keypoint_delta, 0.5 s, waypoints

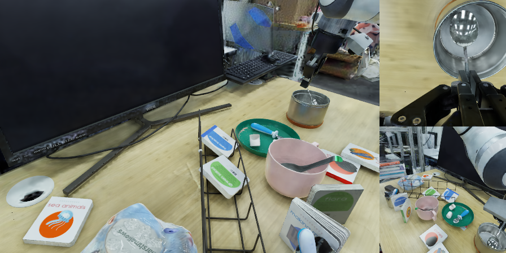R 383 309 762, -14 98 10, -65 -1 -76, 9. Camera 432, 1 54 84, 100 -3 0

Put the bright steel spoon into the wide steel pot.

R503522503492500499504500513
